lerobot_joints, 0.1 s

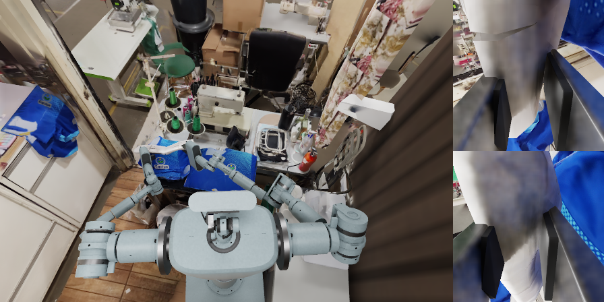R joints 142 -108 -146 -45 10 33 129, 624 211 169, 70 52 -49, -51 -12 -85, 19. L joints -94 -64 138 -102 42 73 16, 606 454 163, 79 38 -48, -52 1 -85, 19. Camera -148 6 1431, 51 -3 -86, -4 -100 1
{"right_j1.pos": 142.4, "right_j2.pos": -107.8, "right_j3.pos": -146.3, "right_j4.pos": -44.8, "right_j5.pos": 10.0, "right_j6.pos": 32.7, "right_j7.pos": 128.9, "right_grip.pos": 21, "left_j1.pos": -93.8, "left_j2.pos": -63.5, "left_j3.pos": 138.0, "left_j4.pos": -101.7, "left_j5.pos": 41.6, "left_j6.pos": 73.5, "left_j7.pos": 16.0, "left_grip.pos": 21}

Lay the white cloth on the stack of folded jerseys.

{"right_j1.pos": 140.0, "right_j2.pos": -108.0, "right_j3.pos": -145.4, "right_j4.pos": -44.8, "right_j5.pos": 5.0, "right_j6.pos": 30.3, "right_j7.pos": 130.1, "right_grip.pos": 0, "left_j1.pos": -92.1, "left_j2.pos": -63.6, "left_j3.pos": 138.1, "left_j4.pos": -100.8, "left_j5.pos": 45.3, "left_j6.pos": 71.9, "left_j7.pos": 12.8, "left_grip.pos": 0}
